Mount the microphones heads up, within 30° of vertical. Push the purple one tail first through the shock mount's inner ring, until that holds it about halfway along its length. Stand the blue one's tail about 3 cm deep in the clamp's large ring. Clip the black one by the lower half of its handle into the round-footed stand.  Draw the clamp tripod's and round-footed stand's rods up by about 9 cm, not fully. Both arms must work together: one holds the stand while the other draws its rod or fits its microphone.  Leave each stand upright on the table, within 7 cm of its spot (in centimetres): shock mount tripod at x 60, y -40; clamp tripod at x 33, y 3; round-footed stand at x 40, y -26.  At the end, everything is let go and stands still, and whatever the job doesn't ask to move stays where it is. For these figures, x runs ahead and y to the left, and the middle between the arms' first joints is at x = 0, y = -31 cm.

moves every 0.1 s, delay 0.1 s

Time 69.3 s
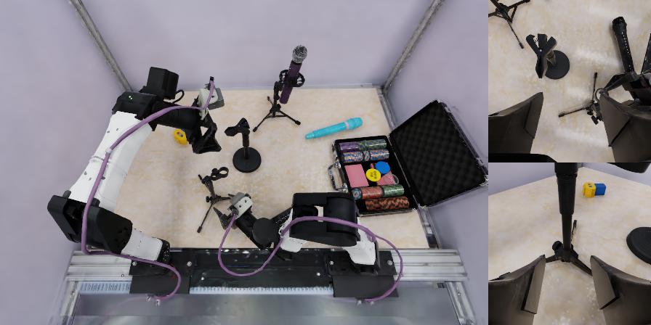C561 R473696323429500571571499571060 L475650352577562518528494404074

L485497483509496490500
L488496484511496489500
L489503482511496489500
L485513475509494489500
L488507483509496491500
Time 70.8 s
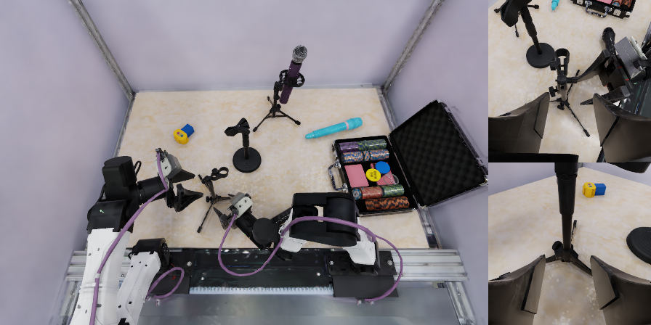C561 R473696323429500571571499571060 L461662323584533544548496412065

L499509504507500498500
L499510505507500498500
L499511506507500499500
L498511506507500499500
L498508507506500500500
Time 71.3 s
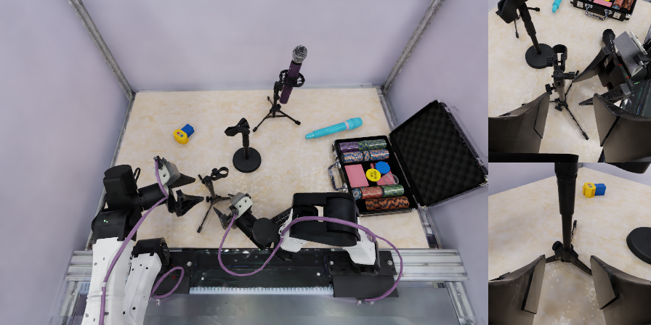C561 R473696323429500571571499571060 L461666321584528546549496413065

L498505508506500500500
L498503508506500501500
L498503508506500501500
L498504507505500501500
L498505507505500501500
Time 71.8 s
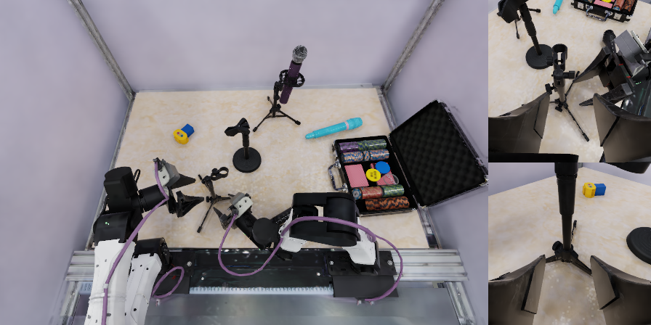C561 R473696323429500571571499571060 L461666321584527547549496413065

L498504507505500501500
L499501506505501501500
L499498504504501501500
L500498502
hold
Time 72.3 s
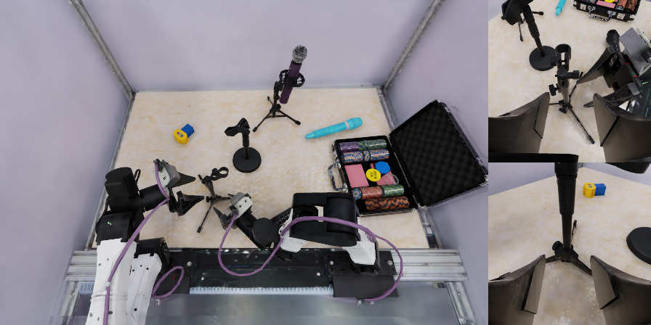C561 R473696323429500571571499571060 L461667323584526548549500413065

hold
hold
hold
hold
hold
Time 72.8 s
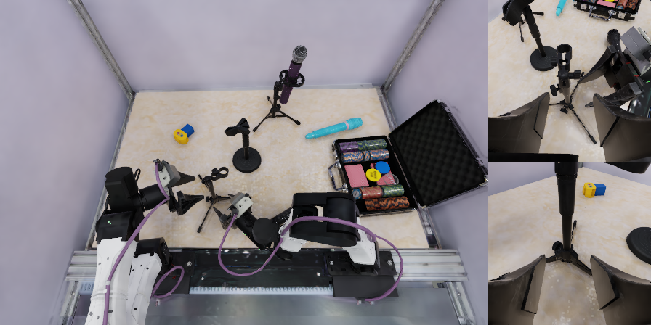C561 R473696323429500571571499571060 L461667323584526547549501413065

hold
R497498502 L502502502
R495496505 L505503504
R489493510502500500500 L511506509
R483492516502500501500 L515510514
R477492521 L517512518499496500500
R477497524503500499500 L517510523499494500500
R482505522502500497490 L513506523501493500500
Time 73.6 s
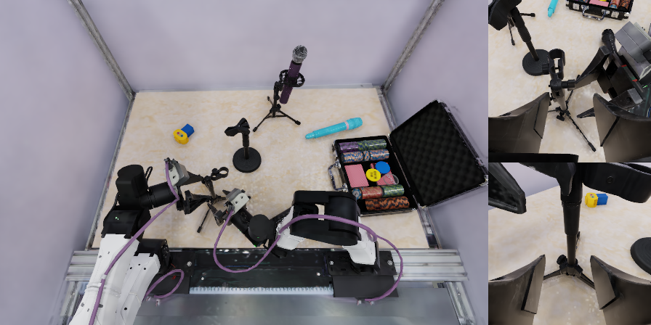C561 R468689326429494571571503571060 L468671325587527542543499410065

R485512517501500495490 L509502521502492500500
R490519512500499493485 L503500518502492500500
R492520509500499493491 L501499513502493499500
R495519508500500493494 L500499510502494499500
R496518507500500494500 L499500507501495500500
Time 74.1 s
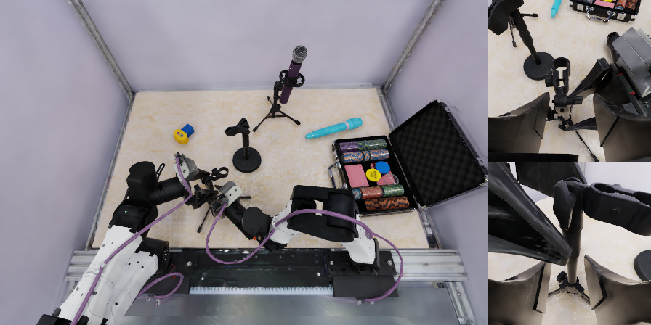C561 R464688329429493570570503571043 L470671329586527544546500411065

R497517507500500494500 L499501505501496500500
R497516506500500495500 L499501505500496500500
R498516506500500495474 L499501504500497500476
R499514506500500495474 L499501503500497500476
R500509504500500496481 L499501502500498500482
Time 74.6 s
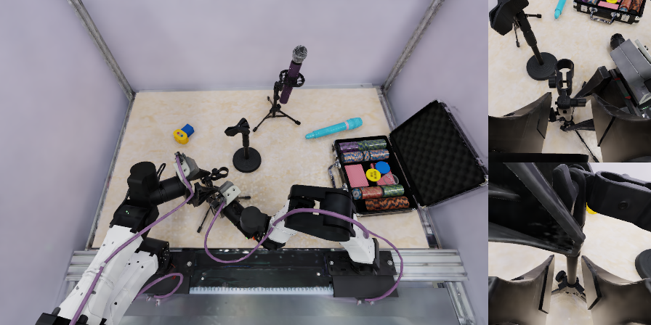C561 R464691330429495570570501571027 L470671330584526547548500412050

R499503501
hold
hold
hold
hold
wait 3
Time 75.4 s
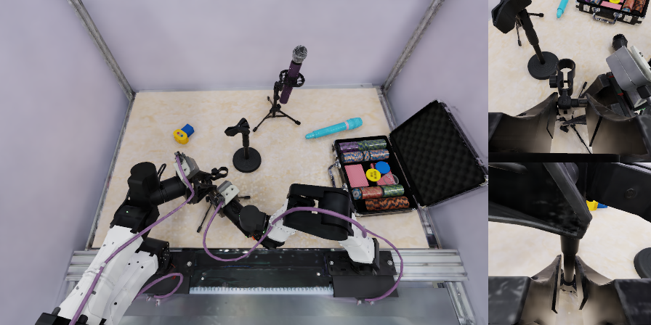C561 R463693331429497570570499571017 L470671330584526548550500413041

hold
R500499500500501501493 L500500500501500500492
R500499500500501501493 L500500500501500500492
R500499500500500501494 L500500500500500500494
L500500500500500500495
L500500500500500500495
L500500500500500500495
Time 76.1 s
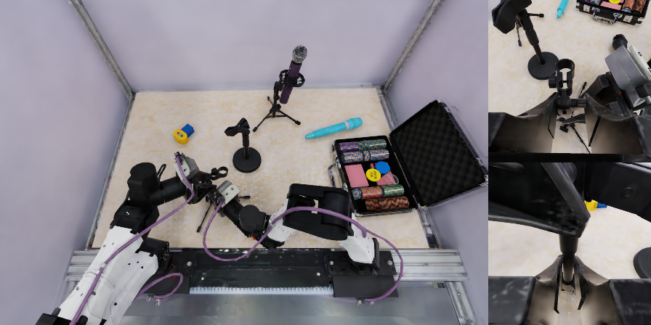C561 R464693332429497570570499571014 L470671330584526548550500413038

R500499501500500501490 L500500500500500500489
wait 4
R502510499499500496490
R504520498498500492490
R504520498498500492490
R505520499498500492490
R505520499498500492490
R505520499498500492490
R504520499498500492490
R504519499498500492490
R504519499498500493490
R504519498498500493490
R504519498498500493490
R504519498498500493490
R505518499498500493490
R504518499498500493490
R508529498497500489490
R511540497496500484490
R514549497495501481490
R517559496494501477490
R517559495494500477490 L501496501502501499490
R517559495494500477490 L501492502504501499490
R517558495494500477490 L502483503507502498490
R516558495494500477490 L504473505511503497490
R516559495494500477490 L504463505512503497490
R517558495494500477490 L505453506514503496490
R516558495494500477490 L505446505513503497490
R516558495494500477490 L504439504511503497490
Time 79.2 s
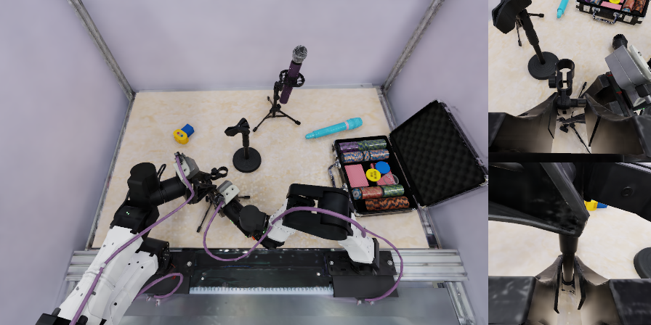C561 R464693332429497570570499571014 L470671330584527548550500413038

R517558495494500477490 L503432504510502497490
R517558495494500477490 L503427504509501496490
R518559496494501477490 L505428504511502494490
R520560498494502477490 L507430504514502492490
R521560498495503476490 L507430504514502491490
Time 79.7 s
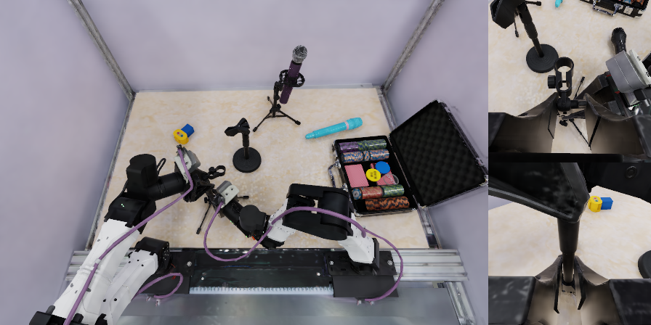C561 R462692331427496568568500573014 L469669330581535546550497414039

R521560498495503476490 L507427504513502491490
R521560498495503476490 L507427504513502491490
R522561500495504476490 L508426504514503491490
R522561499495504475490 L508431504515503490490
R522562499495504475490 L508430504514503490490
